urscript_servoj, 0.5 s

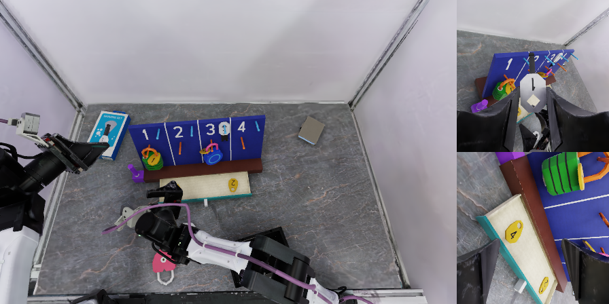R joints 67 126 84 10 39 -40, 320 153 85, 82 38 -43, 55 -29 79, 85. L joints 19 71 60 -4 50 -25, 374 285 316, 84 -52 -14, -35 -73 59, 34. Camera 56 -23 877, 47 -2 -88, -2 -100 1
servoj([1.1729, 2.2063, 1.4631, 0.1690, 0.6771, -0.7017]) # right
rq_move(1) # right
servoj([0.3375, 1.2313, 1.0542, -0.0640, 0.8780, -0.4425]) # left
rq_move(155) # left

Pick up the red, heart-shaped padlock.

servoj([1.2944, 2.0362, 1.4485, -0.5540, 0.5032, -1.3328]) # right
rq_move(0) # right
servoj([0.1238, 1.2577, 1.2259, -0.3741, 0.8538, 0.8240]) # left
rq_move(255) # left
